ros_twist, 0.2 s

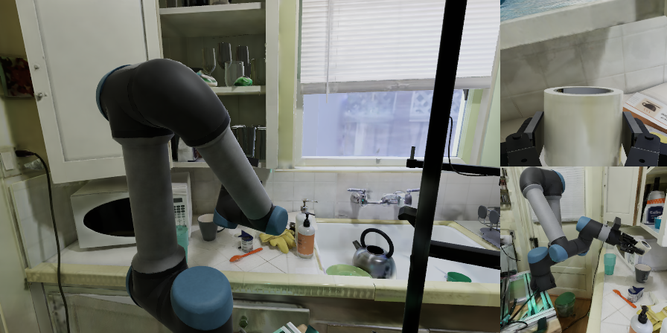R 394 -364 292, 71 -59 -38, -69 -70 -19, 54. Camera -412 160 573, 81 -55 -22, -56 -83 -2

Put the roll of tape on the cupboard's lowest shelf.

twist: {linear: {x: 0.008, y: 0.012, z: 0.134}, angular: {x: -0.49, y: -0.38, z: 0.36}}
gripper: {position: 0.014}
